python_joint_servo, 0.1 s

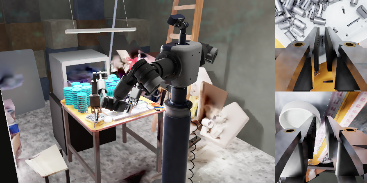R joints -75 97 77 -99 28 101 118, 423 -8 20, 6 54 -84, -99 10 0, 12. L joints -129 -97 132 -70 -21 104 -3, 566 201 -1, 0 1 -100, -65 -76 0, 7. Camera -710 1447 860, 55 -76 -34, -81 -58 0
right.servo_j([-1.316, 1.698, 1.348, -1.724, 0.483, 1.765, 2.064])
right.gripper.move(0.012)
left.servo_j([-2.250, -1.696, 2.303, -1.221, -0.366, 1.813, -0.048])
left.gripper.move(0.007)

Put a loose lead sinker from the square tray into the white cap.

right.servo_j([-1.314, 1.696, 1.346, -1.723, 0.484, 1.765, 2.069])
right.gripper.move(0.013)
left.servo_j([-2.251, -1.696, 2.306, -1.221, -0.368, 1.812, -0.050])
left.gripper.move(0.000)
